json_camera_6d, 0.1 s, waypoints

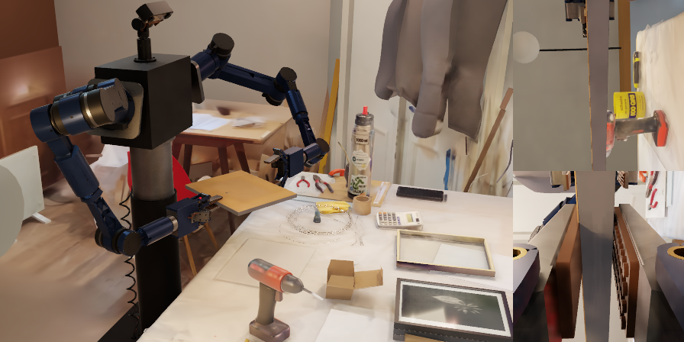R -112 86 1697, 59 -27 76, 0 94 33, 11. L 33 12 1902, -61 30 -74, 4 93 35, 75. Camera 852, 0 -94 -34
{"right": {"position": [-0.112, 0.086, 1.697], "rotation": [0.808, 0.200, -0.555, -0.004, 0.943, 0.334], "gripper": 0.011}, "left": {"position": [0.033, 0.012, 1.902], "rotation": [-0.795, -0.186, 0.577, 0.038, 0.935, 0.354], "gripper": 0.075}}

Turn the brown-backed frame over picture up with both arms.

{"right": {"position": [-0.113, 0.086, 1.697], "rotation": [0.802, 0.205, -0.562, -0.003, 0.941, 0.339], "gripper": 0.000}, "left": {"position": [0.037, 0.011, 1.893], "rotation": [-0.811, -0.206, 0.548, -0.001, 0.937, 0.351], "gripper": 0.075}}
